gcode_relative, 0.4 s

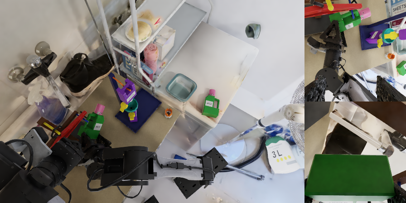R 371 128 177, 99 -8 -13, 15 48 86, 77. L 264 161 451, 43 -29 -86, 10 -93 36, 55. Camera 71 30 987, 32 -23 -92, -58 -81 0

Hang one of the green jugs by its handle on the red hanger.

T1 G91 G1 X-0.2 Y1.1 Z1.1 A0.4 B-0.3 C0.2 S94.0
T2 G91 G1 X0.0 Y0.0 Z0.0 A0.0 B0.0 C0.0 S56.0
